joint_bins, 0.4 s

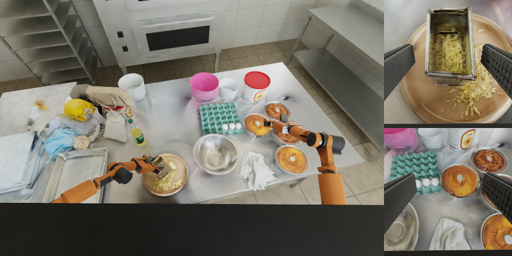R joints 112 -78 -85 -77 18 53 -9, 621 -392 376, 75 2 -66, 0 -100 -3, 72. L joints -94 -79 134 -65 -19 26 10, 492 213 136, 42 -40 -82, -68 -73 1, 73. Torso joints 390. Base. Camera 56 -1 1123, 57 2 -82, 1 -100 -2

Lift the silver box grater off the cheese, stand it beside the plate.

128 128 128 128 128 128 128 254 128 128 128 127 129 128 128 118 128 128 128 128
